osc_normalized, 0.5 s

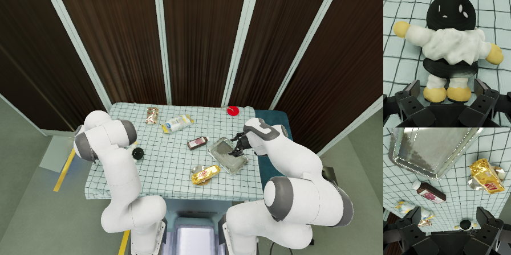R 395 -205 206, 17 61 -78, -96 27 0, 85. L 425 475 25, 1 -51 -86, -100 -3 1, 84. Camera -155 31 1224, 55 -1 -83, 1 -100 2

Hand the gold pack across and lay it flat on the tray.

[0.000, 0.000, 0.000, 0.000, 0.000, 0.000, -1.00, -0.001, 0.016, 0.026, 0.003, -0.003, 0.006, -1.00]
